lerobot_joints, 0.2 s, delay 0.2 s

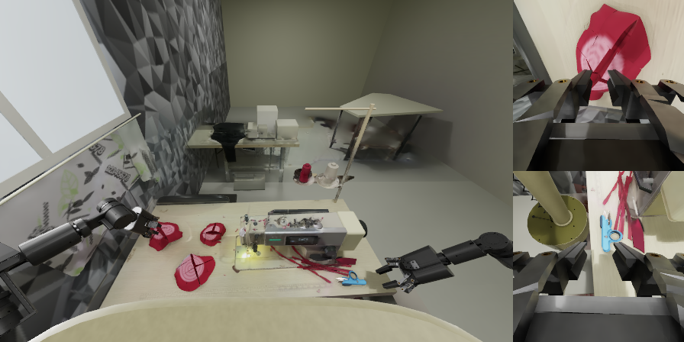R joints -89 26 83 -71 100 86 -107, 394 -500 96, 3 57 -82, 100 -5 0, 39. L joints -116 -54 136 -83 -30 63 63, 626 505 83, 37 2 -93, -92 13 -36, 22. Torso joints 271. Base. Camera 112 -1 844, 80 0 -61, 0 -100 0
{"right_j1.pos": -88.8, "right_j2.pos": 26.4, "right_j3.pos": 83.1, "right_j4.pos": -71.2, "right_j5.pos": 100.5, "right_j6.pos": 85.7, "right_j7.pos": -106.6, "right_grip.pos": 50, "left_j1.pos": -115.7, "left_j2.pos": -54.5, "left_j3.pos": 135.6, "left_j4.pos": -82.9, "left_j5.pos": -30.2, "left_j6.pos": 63.2, "left_j7.pos": 62.7, "left_grip.pos": 29, "t1.pos": 271.2, "forward.pos": 0.0, "left.pos": 0.0, "turn_left.pos": 0.0}

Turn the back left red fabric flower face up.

{"right_j1.pos": -88.8, "right_j2.pos": 26.4, "right_j3.pos": 83.1, "right_j4.pos": -71.2, "right_j5.pos": 100.5, "right_j6.pos": 85.7, "right_j7.pos": -106.6, "right_grip.pos": 49, "left_j1.pos": -116.1, "left_j2.pos": -51.7, "left_j3.pos": 135.4, "left_j4.pos": -83.1, "left_j5.pos": -40.8, "left_j6.pos": 67.2, "left_j7.pos": 69.2, "left_grip.pos": 32, "t1.pos": 271.2, "forward.pos": 0.0, "left.pos": 0.0, "turn_left.pos": 0.0}
